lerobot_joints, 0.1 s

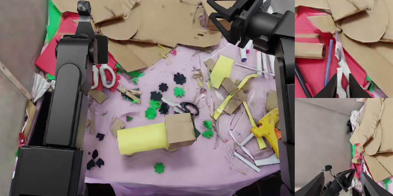R joints -47 12 11 -66 -87 -21 52, 669 -122 245, 64 73 -25, 1 -34 -94, 49. L joints 44 2 -5 56 2 4 -61, 669 162 97, 63 -2 -78, -2 -100 0, 16. Camera 288 38 657, 38 -3 -92, -1 -100 3
{"right_j1.pos": -47.1, "right_j2.pos": 11.8, "right_j3.pos": 11.3, "right_j4.pos": -65.8, "right_j5.pos": -86.5, "right_j6.pos": -21.1, "right_j7.pos": 52.1, "right_grip.pos": 49, "left_j1.pos": 44.1, "left_j2.pos": 2.0, "left_j3.pos": -5.5, "left_j4.pos": 56.0, "left_j5.pos": 1.9, "left_j6.pos": 3.8, "left_j7.pos": -61.1, "left_grip.pos": 16}

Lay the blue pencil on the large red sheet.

{"right_j1.pos": -47.1, "right_j2.pos": 11.8, "right_j3.pos": 11.3, "right_j4.pos": -65.8, "right_j5.pos": -86.5, "right_j6.pos": -21.1, "right_j7.pos": 52.1, "right_grip.pos": 50, "left_j1.pos": 44.0, "left_j2.pos": 2.2, "left_j3.pos": -5.6, "left_j4.pos": 56.7, "left_j5.pos": 1.7, "left_j6.pos": 3.9, "left_j7.pos": -60.9, "left_grip.pos": 15}
